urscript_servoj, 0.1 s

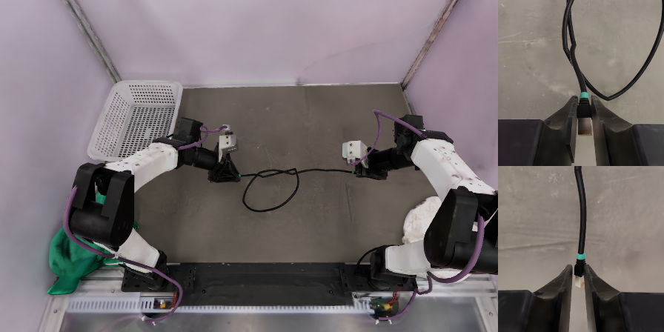R joints -10 82 56 -53 -35 -94, 285 -283 108, 23 54 -81, 97 -10 20, 12. L joints -17 94 55 -23 59 46, 278 83 110, -3 -88 -47, -98 -8 20, 13. Camera -112 20 855, 49 3 -87, 0 -100 -3
servoj([-0.1660, 1.4388, 0.9807, -0.9277, -0.6057, -1.6425]) # right
rq_move(219) # right
servoj([-0.3021, 1.6396, 0.9523, -0.4082, 1.0238, 0.8063]) # left
rq_move(216) # left

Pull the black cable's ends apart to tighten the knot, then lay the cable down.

servoj([-0.1665, 1.4172, 0.9538, -0.8724, -0.6071, -1.6434]) # right
rq_move(255) # right
servoj([-0.2976, 1.6542, 0.9761, -0.4858, 1.0193, 0.7870]) # left
rq_move(255) # left
